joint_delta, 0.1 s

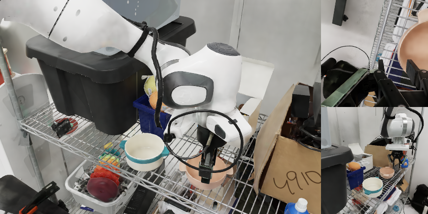R joints 33 56 -56 -105 56 125 21, 599 -177 103, -3 0 -100, 94 33 -3, 39. Camera 84 -394 672, 68 48 -55, 58 -81 0

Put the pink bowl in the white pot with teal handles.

R497507509519508509495501
